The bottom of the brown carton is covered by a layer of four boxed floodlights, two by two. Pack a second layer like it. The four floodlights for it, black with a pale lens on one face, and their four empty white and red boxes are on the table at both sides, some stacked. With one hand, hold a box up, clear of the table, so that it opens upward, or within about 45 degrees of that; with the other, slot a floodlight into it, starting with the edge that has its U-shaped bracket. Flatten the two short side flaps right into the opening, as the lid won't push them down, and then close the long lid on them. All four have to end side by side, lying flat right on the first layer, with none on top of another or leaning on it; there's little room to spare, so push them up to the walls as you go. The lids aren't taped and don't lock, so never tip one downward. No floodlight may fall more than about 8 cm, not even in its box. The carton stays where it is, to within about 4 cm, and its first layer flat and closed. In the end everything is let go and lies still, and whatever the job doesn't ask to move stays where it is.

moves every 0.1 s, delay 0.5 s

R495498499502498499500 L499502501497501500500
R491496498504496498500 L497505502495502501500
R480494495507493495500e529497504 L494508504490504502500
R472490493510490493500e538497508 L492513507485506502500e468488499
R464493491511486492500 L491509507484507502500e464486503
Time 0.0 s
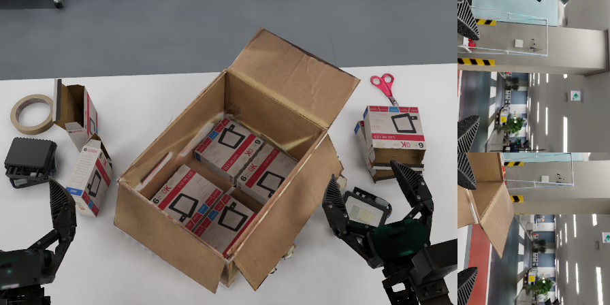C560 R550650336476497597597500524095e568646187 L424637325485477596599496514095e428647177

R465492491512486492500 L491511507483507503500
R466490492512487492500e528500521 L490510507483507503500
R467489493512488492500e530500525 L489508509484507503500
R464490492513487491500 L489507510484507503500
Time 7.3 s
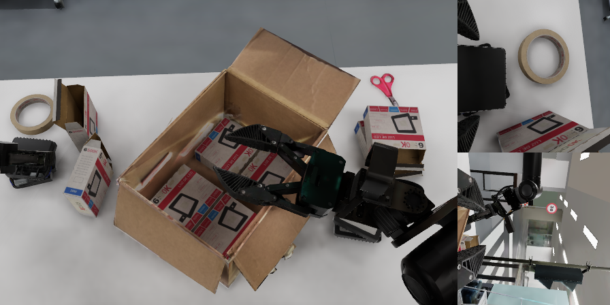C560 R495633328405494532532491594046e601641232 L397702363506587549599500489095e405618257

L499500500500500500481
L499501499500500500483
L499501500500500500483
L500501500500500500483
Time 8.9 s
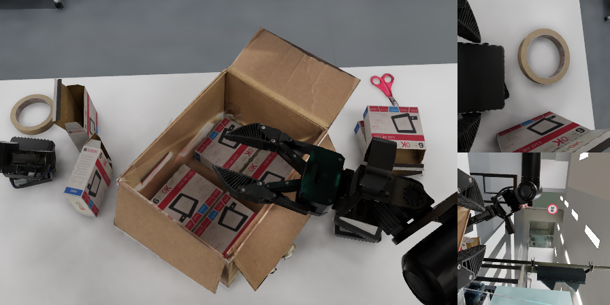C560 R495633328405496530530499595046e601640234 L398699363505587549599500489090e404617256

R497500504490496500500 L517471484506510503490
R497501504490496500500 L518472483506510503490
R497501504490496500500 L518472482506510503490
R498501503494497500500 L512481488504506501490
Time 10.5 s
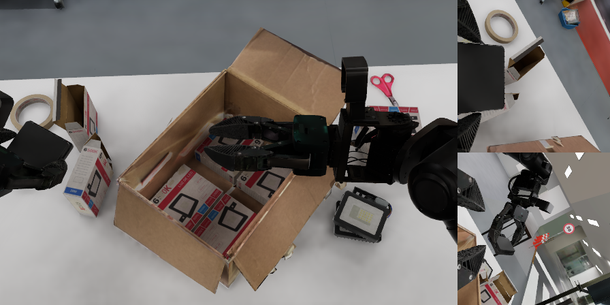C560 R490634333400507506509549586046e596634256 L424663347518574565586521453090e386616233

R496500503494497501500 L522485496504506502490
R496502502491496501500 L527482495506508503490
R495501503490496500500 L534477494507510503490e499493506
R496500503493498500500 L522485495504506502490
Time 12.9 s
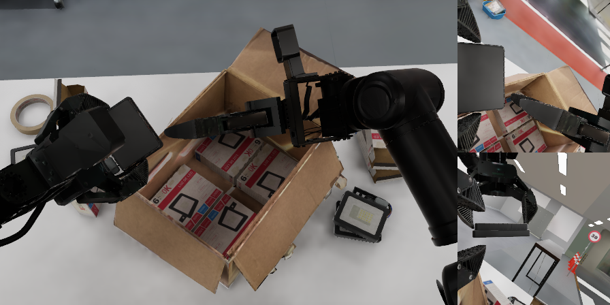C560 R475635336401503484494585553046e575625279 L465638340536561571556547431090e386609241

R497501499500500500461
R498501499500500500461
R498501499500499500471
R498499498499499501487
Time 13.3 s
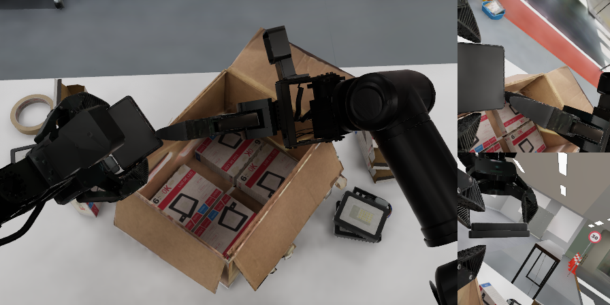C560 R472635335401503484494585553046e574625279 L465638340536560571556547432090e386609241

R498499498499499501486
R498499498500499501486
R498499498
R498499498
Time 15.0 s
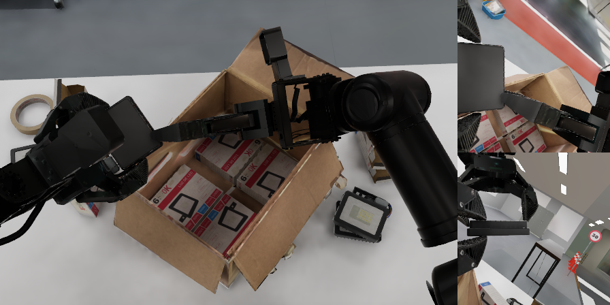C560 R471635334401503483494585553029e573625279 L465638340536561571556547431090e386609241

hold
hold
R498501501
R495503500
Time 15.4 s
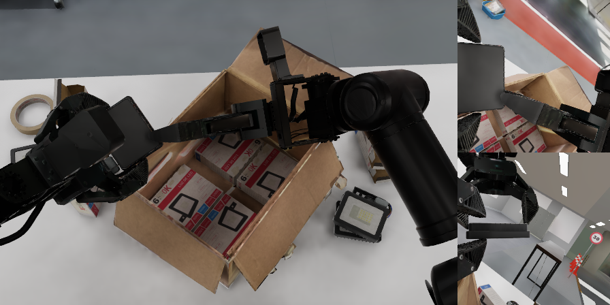C560 R471636335402504483494585553030e573625279 L465638340536561571556547431090e386609241

R496502500500500500477
R498501500499500500477
R500501500499500500483
R499500499500500501487
R499500499500500501487
R499500499500500500487
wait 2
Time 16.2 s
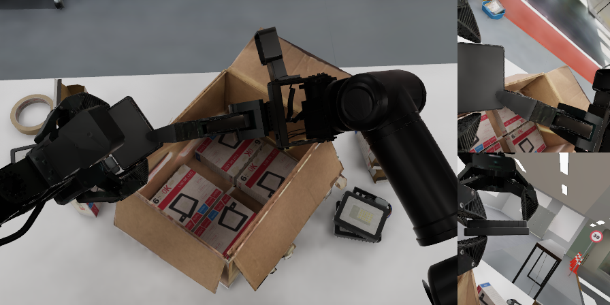C560 R470636335402504483495585553022e572625280 L465638340536561571556547431090e386609241

hold
hold
L500500500500500500514
hold
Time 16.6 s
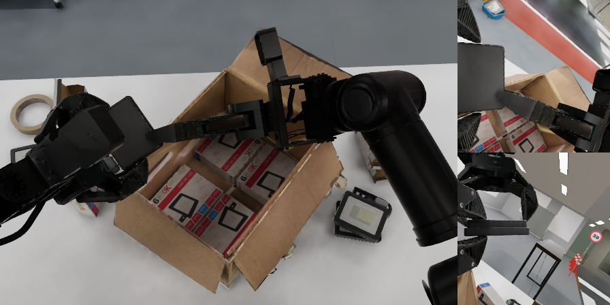C560 R470636335401504483494585553022e572625279 L465638340536560571556547431090e386609241

L500500499
hold
L497496493
L494492488
L489484482
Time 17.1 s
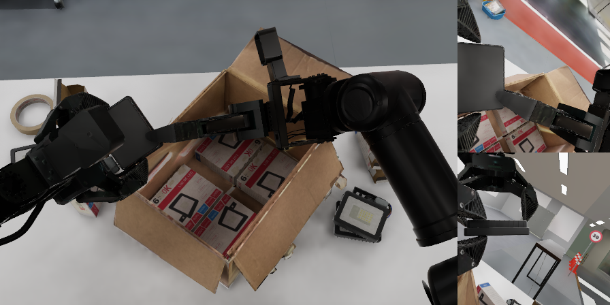C560 R469636334402504483494585553022e572625279 L465638340536560571556547432092e386609241

L486480477
L489484485e488486488
L492488488e489485490
R501499501 L491487485
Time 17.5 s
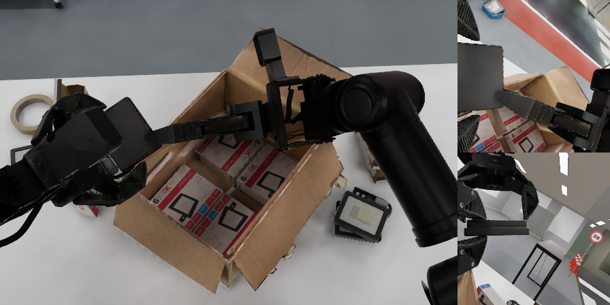C560 R469636334402504483494585553022e572626279 L464636338536560571556547431094e385608239

R501498499503498500490 L486492487498498499500
R500496498506497499490 L481501490496495499500
R499495497509496498490 L474511489493491498493
R498493496511495498490 L470514488492489497493
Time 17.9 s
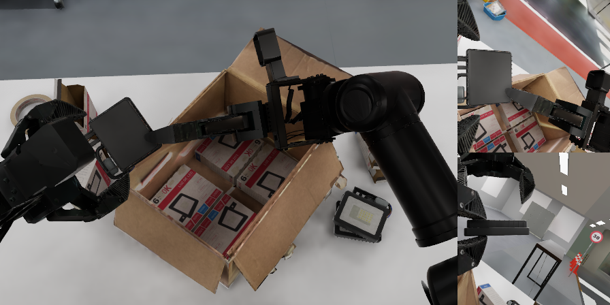C560 R469636334402504483494585553022e572625280 L461630330537561571556546431094e381604234

R498494496509495498490 L471514489492490498494e491488483
R498492495512493497490 L476521496491488498491e496493495
R498491494516492497490 L478528503489486497493
R498492496510494498490 L488520502492492498500
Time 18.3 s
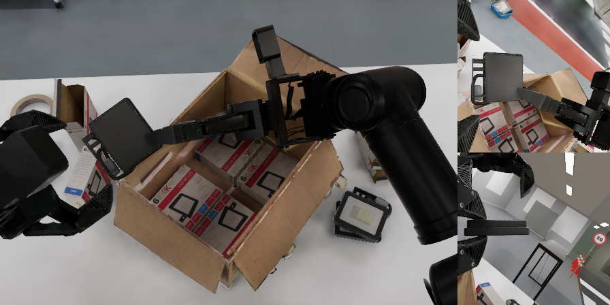C560 R470635334402506480493581559022e573624281 L454630324534564569561541433093e378601229

R499494496509494497490 L489521505492491498493
R499493495514493497490 L488529506490488496495
R498492496511495498490 L491523505492491497500e502497507
R499494495510494498490 L491524504491491498493e501495508
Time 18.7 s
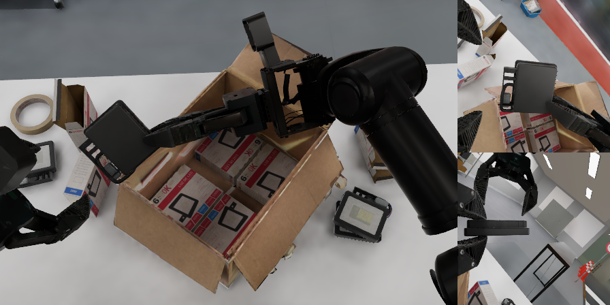C560 R469632332405514473489569572022e573620283 L444638322525571566574530440084e377600227

R499493495514492497490 L486529507490488498494
R498492496511495498490 L491522506493491498500
R498493495511495498490 L491523505492491497493
R499494495514493496490 L489529507489488496495
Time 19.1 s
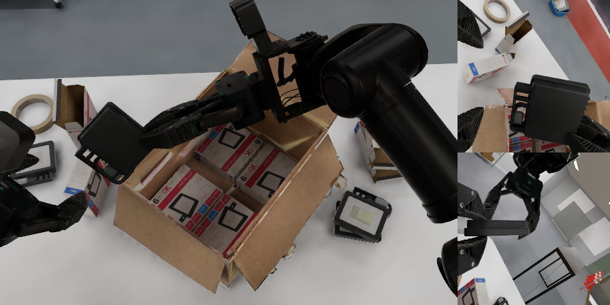C560 R468630330408521468485558580022e574616285 L440647324520577561583520448078e379603231

R498492496510494498490 L491522505492491498500
R499492496510494498490 L492519505493492498493e503498508
R499495496512494497490 L491521506492491497494e504497509
R498492496511494498490 L490520505493492499495
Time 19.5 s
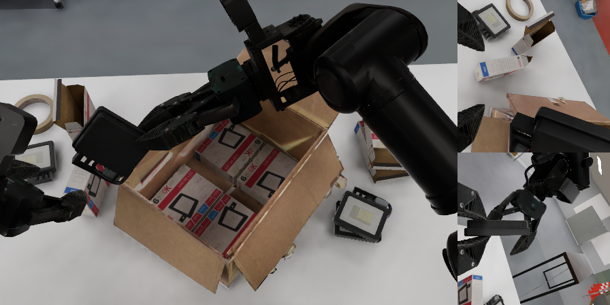C560 R468629329411530464480544588022e575613287 L435656326514583554590511459071e380604234

R499493495513493497490 L495514503496494499500
R499492495516492496490 L497510502497496499500
R498489493517491497490 L498507500497498499500
R498490494516492497490 L500503499
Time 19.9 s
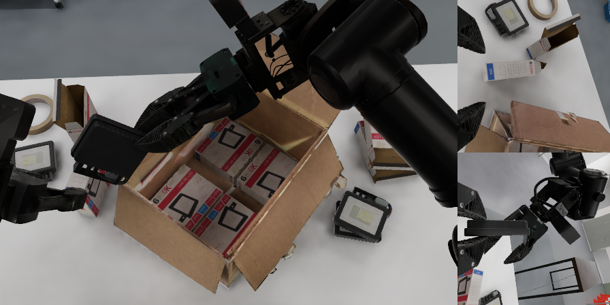C560 R468626327416539462472529592022e575609289 L431666329511589545596503471064e383605238

R499494496510495498490
R499495496509495498490
R500496497510495497490
R498492496511494498490 Le497494499
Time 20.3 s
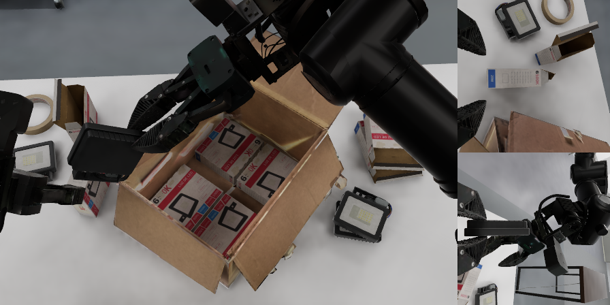C560 R467623325422550463463510592022e575605290 L429670330509591541597500478062e384606240

R499495498507496499490 Le497494499
R500496498507497498490
R500495497509496498490
R499494497507496499490
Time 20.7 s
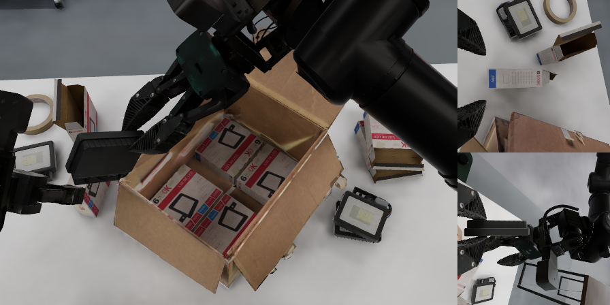C560 R467621323426558465456498590022e576602291 L429670330509591541597500478062e384606240

R500498499503498499490
hold
hold
hold
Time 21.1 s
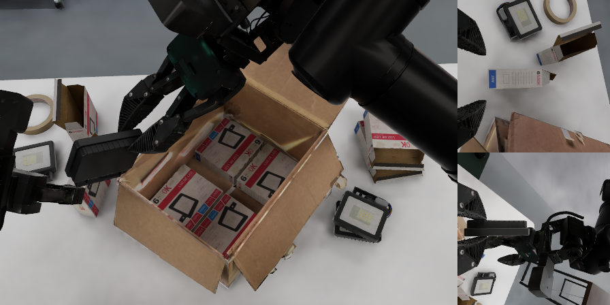C560 R467619322429563468450488586022e576600292 L429670330509591541597500478062e384605240

hold
hold
hold
hold
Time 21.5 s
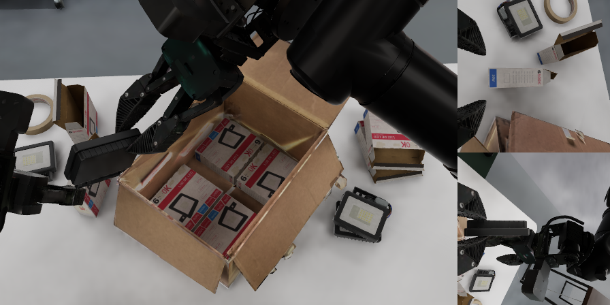C560 R467618322430565468449486585022e576599292 L429670330509591541597500477062e384605241

L501507503
L502514507
L503523509
L504528510
L504528509
L503527508
L502526508
L503526508
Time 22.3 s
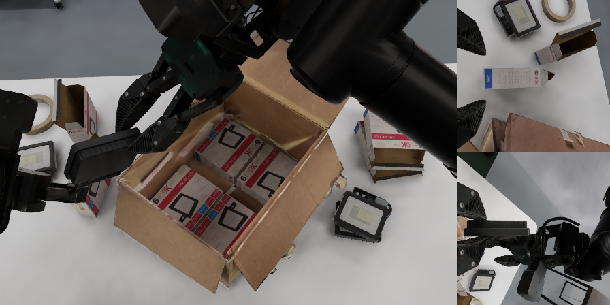C560 R467618322430565469449486585022e576599292 L430674333510590542597500477062e386606242

L501516504500500500460
L500507499500500500460
L498502499500500501465
L500502499499500501483
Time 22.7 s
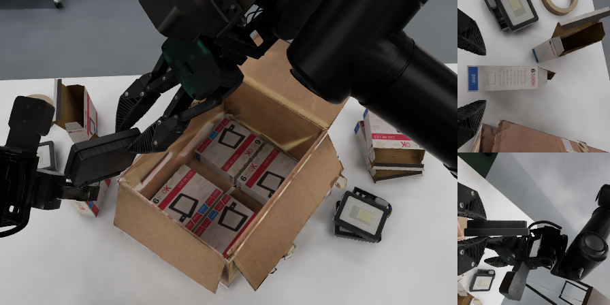C560 R467618322430565469449486585022e576599292 L431685337510590542597500477062e389610245

L499502499499500501483
L499502499500500500483
L499487499
L499472499
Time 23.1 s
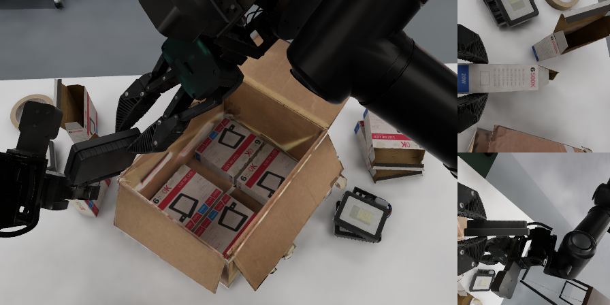C560 R467618322430565469449486585022e576599292 L432688339510590542597500477037e390611246

L498466502505503498490
L496470501509506496490
L494480494512509494490
L495484491514511492490
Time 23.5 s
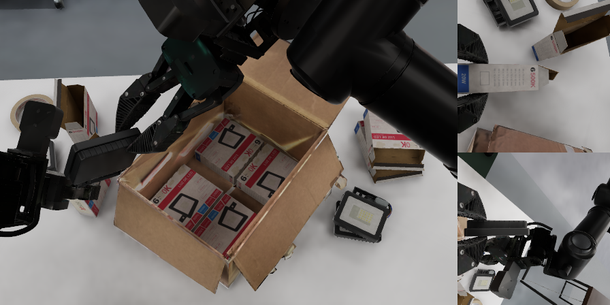C560 R467618322430565469449486585022e576599292 L432688337510591540597500477037e389610245

L494487488513511493490
L495487488513512493490
L495487488513512492490
L493489488513511492490
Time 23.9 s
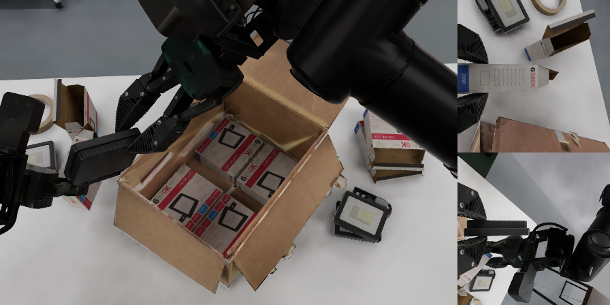C560 R467618322430565469449486585022e576599292 L431676337519585550595497469037e383606237

L494490487513511493490
L494492486512511493490
L494493487512511492490
L492494488512510493490
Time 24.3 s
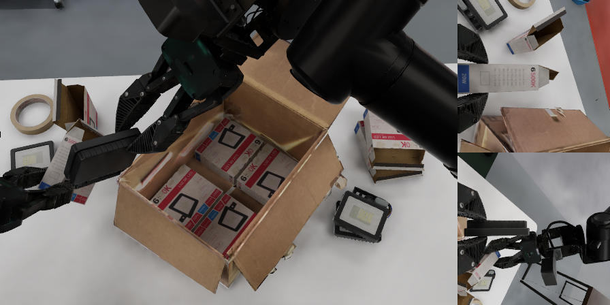C560 R467618322430565469449486585022e576599292 L429669334537570561587496452037e375600220

L493495488513510493490
L494495489513510492490
L494498489512510492490
L495497489513510493490
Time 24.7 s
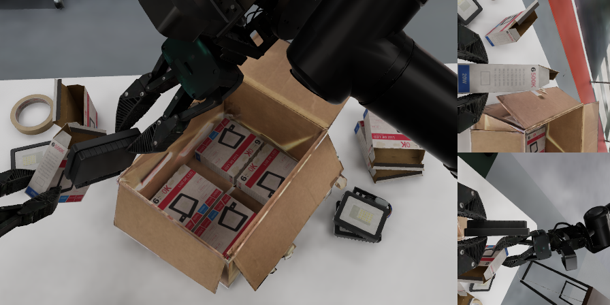C560 R467618322430565469449486585022e576599292 L428663329556551566577498436037e372595210

R498500500 L495496490513510493490
R497500500 L495496490513510493490
R492498499500501501490 L494497494510507494490
R488497499 L495498498506504496490
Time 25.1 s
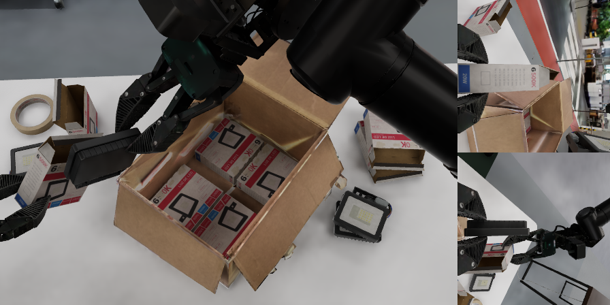C560 R467618322430565469449486585022e576599292 L427659324571530563565504424037e373599209

R488496497501500502490 L496496500505502497490
R490496499 L497496500504502498490
R493497499 L498498499503502498490
R493498499500501501490 L498497500503502498490e506511501
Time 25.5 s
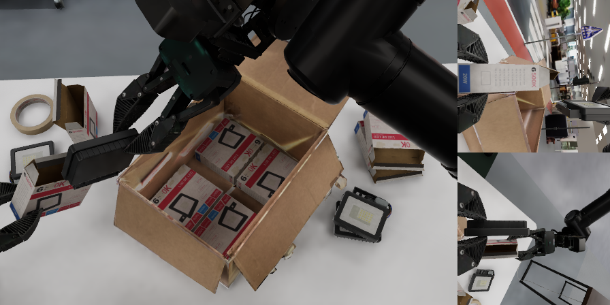C560 R465618322430565469449486585022e575599292 L426657319583512555554513417037e376608212

R495498500 L499497501503501499490
R494498499 L498497500503501499490
R493498499500501501490 L498497498504502498490
R495498500 L498497500503501498490
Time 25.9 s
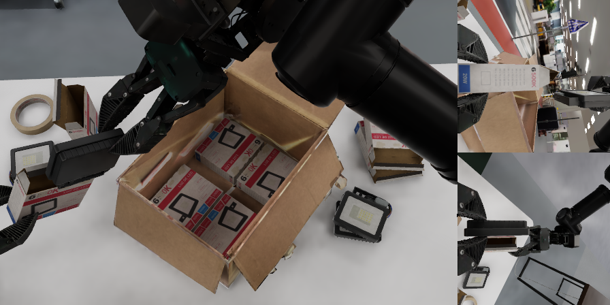C560 R461617321429564469449484585022e573599293 L425656318585506552551516415037e379613214

L499498502
L499498502
L499498502
L499498502
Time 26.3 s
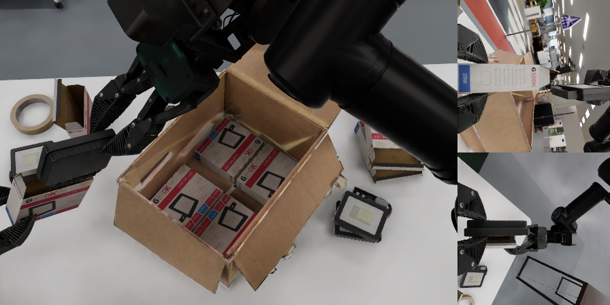C560 R458616321428563471451483585022e572599293 L425655317587502549548519414037e381616214

L499497502
L500498501
hold
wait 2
R497508499
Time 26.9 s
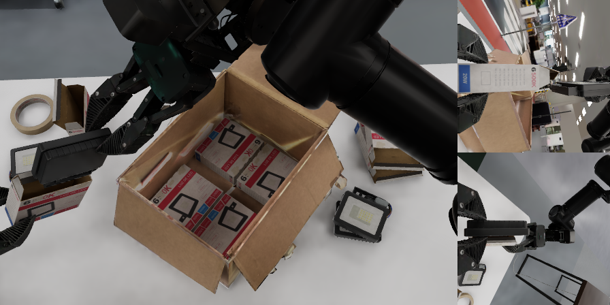C560 R458616321428563471451483585022e571599293 L425655317587502549548519414037e381617215

R494516499501500499490
R490524498
R487527498
R489517506
R490504514
R491497519
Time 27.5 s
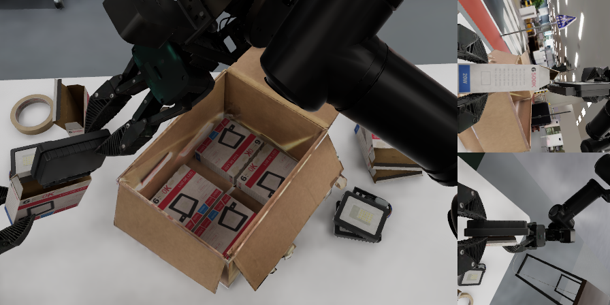C560 R457618321428563472451483586022e570600293 L425655317587501549548519415037e381617215

R490496518
R497501505
R503504492
R498501487
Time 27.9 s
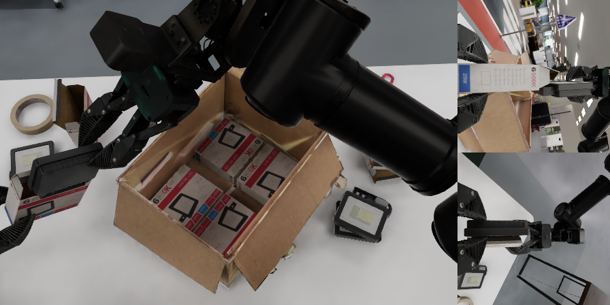C560 R452625323428563471451483585022e566602293 L425655317587501549548519415037e381617215

R489494489
R495496496
R506501503
R513506510
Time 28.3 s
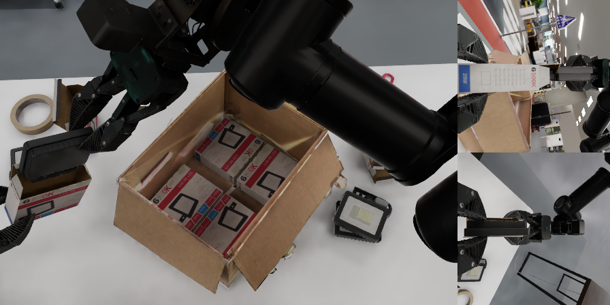C560 R450624324428563471451483585022e562601294 L425655317587501549548519415037e381617215

R514508511
R514508510
R514508510
R502501502e504496501
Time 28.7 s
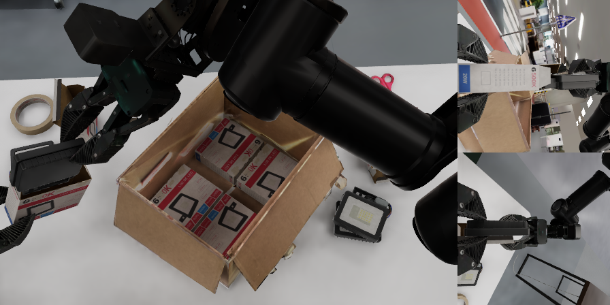C560 R448624322428563471450482585022e563602293 L425655317587501549548519415037e381617215

R490495494e497493503
R487503493
R488515496
R491521499
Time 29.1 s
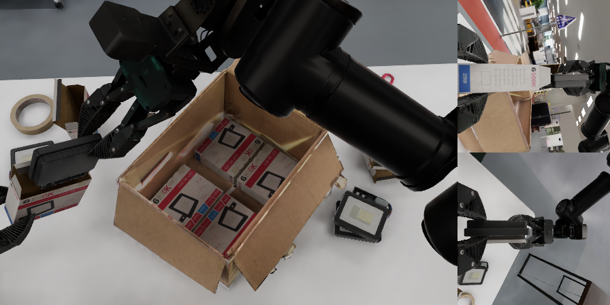C560 R453626325428563471450483585022e565602293 L425655317587501549548519415037e381617215

R492519499
R493514499
R497509500
R497510498
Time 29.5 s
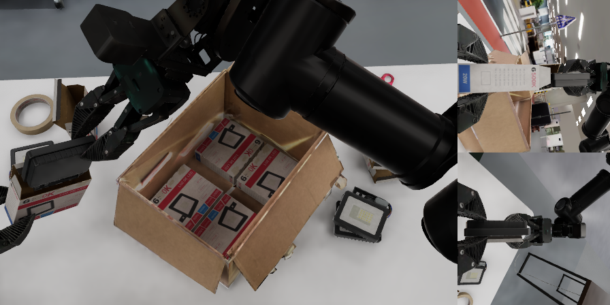C560 R449628324428563472451482585022e564602293 L425655317587501549548519415037e381617215

R497508500
R497509499
R497508500
R497508500
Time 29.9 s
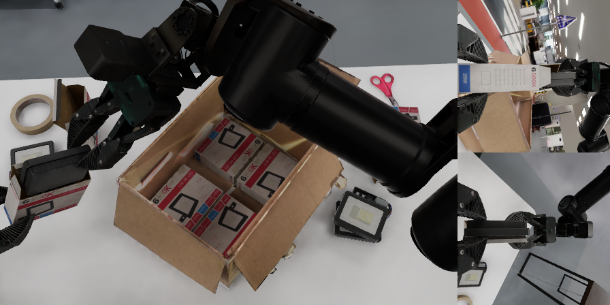C560 R446633323428563471451483585022e562604292 L425655317587501549548519415037e381617215

R497508500
R498506500e501496501
R499504500e502495502
R502502501
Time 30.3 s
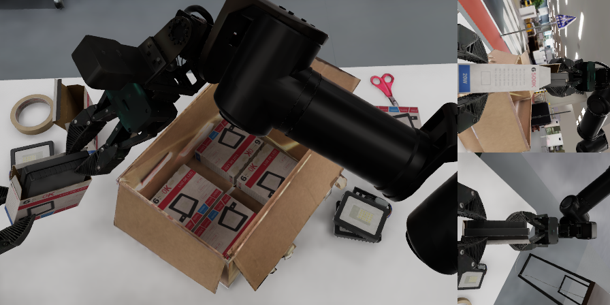C560 R445636323428563471451483585022e561605292 L425655317587501549548519415037e381617215

R503501502
R503501501
R502501501
hold
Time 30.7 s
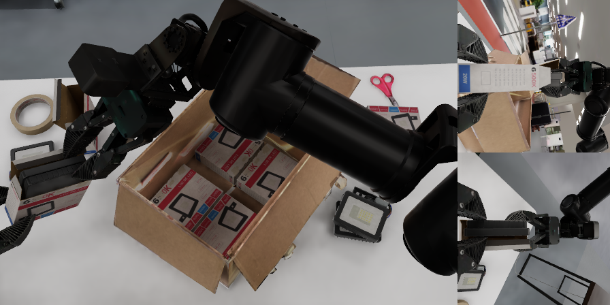C560 R443638323428563471451483585022e560605292 L425655317587501549548519414037e381617215

hold
hold
R501500500500500500514
R501500500500500500508
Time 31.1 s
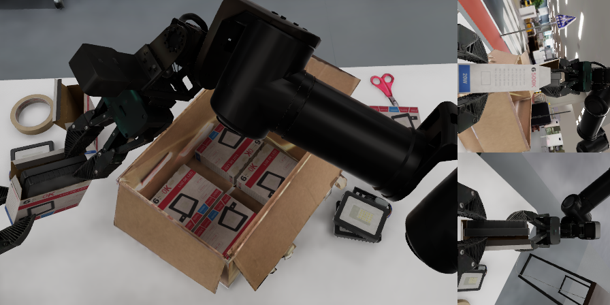C560 R444638323428563472451483585022e560605292 L425655317587501549548519415037e381617215

R501500500500500500506
R500499500
R508489498
R516479495
R526482495503503499510 L503494499501501500490
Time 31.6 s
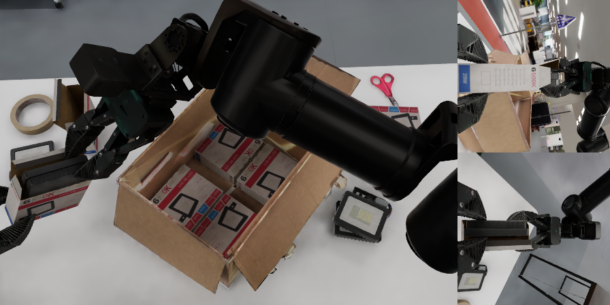C560 R444638323428563471451483585028e561605292 L425655317587501549548519415037e381617215

R530490493505505497510 L506490498501502500490
R529495492505505497508 L507490498501503500490
R518497494503503498500 L505493499
R515500495502502498512 L505492498501502500490
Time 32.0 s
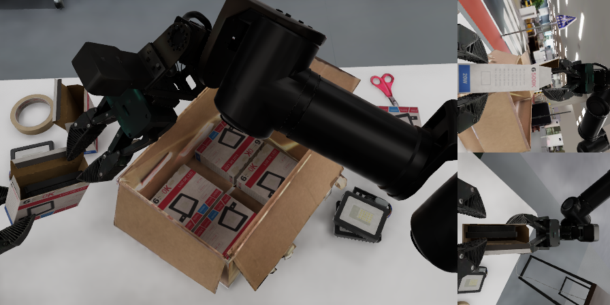C560 R447634322428564471451483585029e565604292 L425655317587501549548519415037e381617215

R514501495502502498511 L506491498502502501490
R514502495502502498508 L506491498502503501490
R511502495502502499500 L505492499
R509501496502502499500 L504493499
